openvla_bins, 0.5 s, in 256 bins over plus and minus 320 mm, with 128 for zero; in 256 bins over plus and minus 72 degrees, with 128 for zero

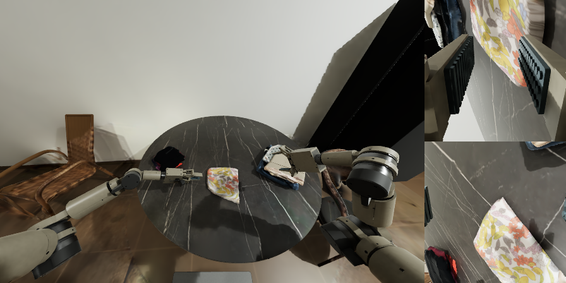R 319 97 586, -29 19 94, 38 92 -7, 75. L -78 198 672, 87 16 47, -45 67 59, 29. Base. Camera 650, 0 -79 -62

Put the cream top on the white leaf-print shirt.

128 128 128 128 128 128 255 121 123 121 128 128 128 254 128 128 128
